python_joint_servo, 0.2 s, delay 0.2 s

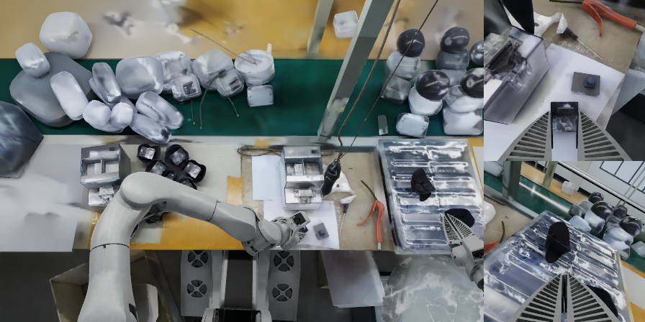R joints -135 -44 51 -85 22 7 43, 394 -665 133, 86 5 -51, 30 -86 40, 4. L joints 3 14 114 -112 -113 22 47, 359 -195 37, 27 -43 -86, -84 -54 0, 36. Camera 73 -6 1263, 40 2 -92, 5 -100 0
right.servo_j([-2.356, -0.767, 0.890, -1.488, 0.385, 0.115, 0.754])
right.gripper.move(0.004)
left.servo_j([0.057, 0.244, 1.992, -1.959, -1.969, 0.390, 0.813])
left.gripper.move(0.036)

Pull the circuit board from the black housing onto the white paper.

right.servo_j([-2.300, -0.796, 0.855, -1.388, 0.387, 0.155, 0.773])
right.gripper.move(0.000)
left.servo_j([0.030, 0.232, 2.021, -1.960, -1.983, 0.360, 0.801])
left.gripper.move(0.030)
